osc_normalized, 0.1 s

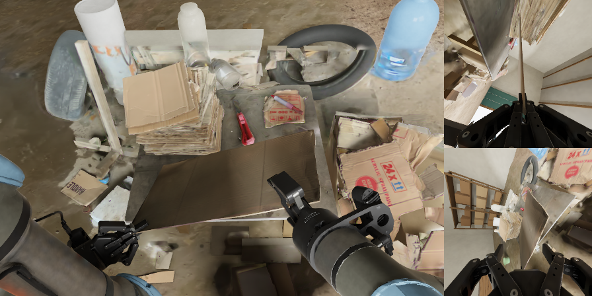R 323 -22 316, 77 38 -52, -37 -40 -84, 88. L 338 289 150, 58 -81 8, 34 33 88, 4. Camera 0 6 864, 62 13 -77, 8 -99 -10

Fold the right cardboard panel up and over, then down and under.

[0.000, 0.000, 0.000, 0.000, 0.000, 0.000, -1.00, 0.003, -0.001, 0.018, -0.033, 0.026, 0.008, 1.00]
